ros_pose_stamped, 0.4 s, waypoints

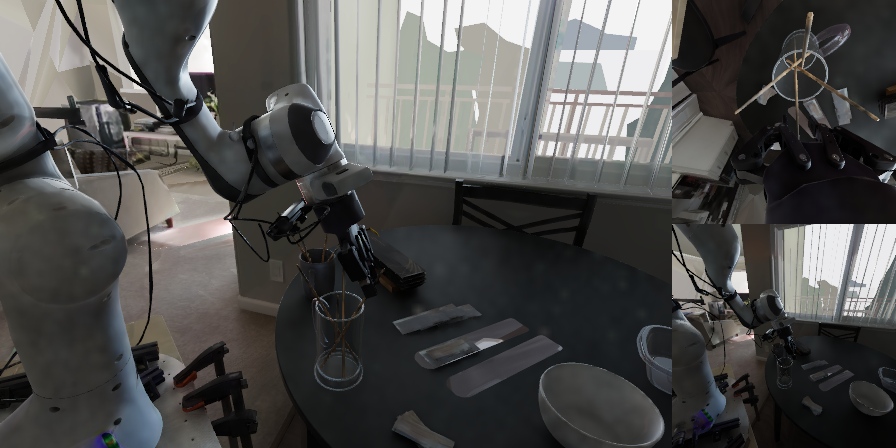R 424 -61 202, 23 -38 -90, 71 70 -11, 43. Camera 52 -504 562, 51 76 -39, 83 -56 1
pose: {position: {x: 0.4240, y: -0.0614, z: 0.2019}, orientation: {x: 0.364, y: 0.903, z: -0.136, w: 0.182}}
gripper: {position: 0.0427}

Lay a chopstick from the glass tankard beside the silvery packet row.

pose: {position: {x: 0.4219, y: -0.0607, z: 0.2021}, orientation: {x: 0.366, y: 0.903, z: -0.135, w: 0.183}}
gripper: {position: 0.0424}
